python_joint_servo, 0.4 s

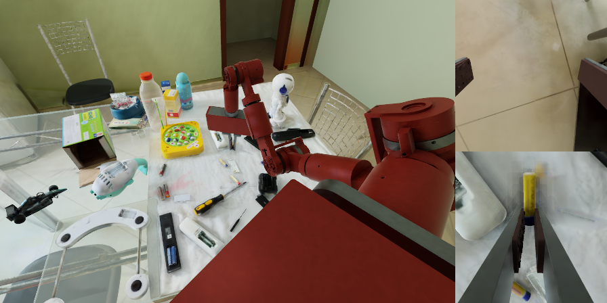R joints 146 -78 -77 -77 -11 127 35, 507 -477 20, 7 -12 -99, -86 -52 0, 8. L joints -55 -82 105 -80 12 32 -26, 196 435 -409, 25 0 -97, 0 -100 0, 94. Torso joints 562. Base. Head -46 45. Camera 95 -42 585, 51 -50 -70, -71 -71 -1
right.servo_j([2.540, -1.362, -1.353, -1.337, -0.197, 2.209, 0.603])
right.gripper.move(0.008)
left.servo_j([-0.968, -1.439, 1.834, -1.393, 0.216, 0.550, -0.453])
left.gripper.move(0.094)
torso.move(0.562)
base.move(0.000, 0.000, 0.000)
head.move(-0.801, 0.779)

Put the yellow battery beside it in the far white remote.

right.servo_j([2.609, -1.339, -1.319, -1.270, -0.186, 2.263, 0.577])
right.gripper.move(0.000)
head.move(-0.799, 0.779)
